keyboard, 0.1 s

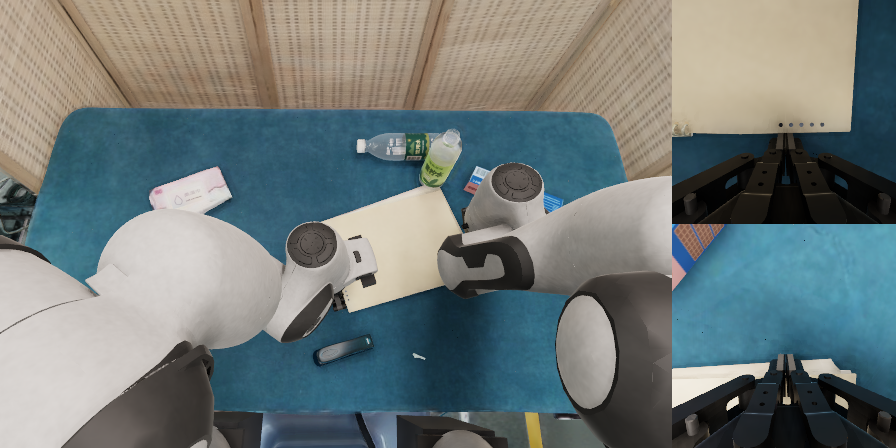R 314 852 282, 14 99 4, 30 0 -96, 1. L 12 862 188, 11 99 4, 28 1 -96, 1. Camera 883, 2 93 36, 100 -2 0

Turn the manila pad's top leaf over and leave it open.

R> a1 r11 x1 L> x1
